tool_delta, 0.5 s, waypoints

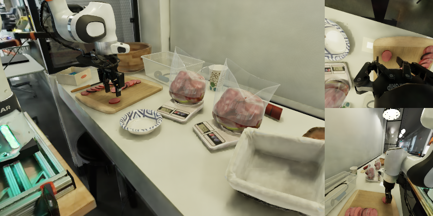R -222 354 818, -1 100 -1, -78 0 63, 69. Camera 416, -2 47 88, 100 3 0

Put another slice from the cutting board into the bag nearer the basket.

R497503531500499501499
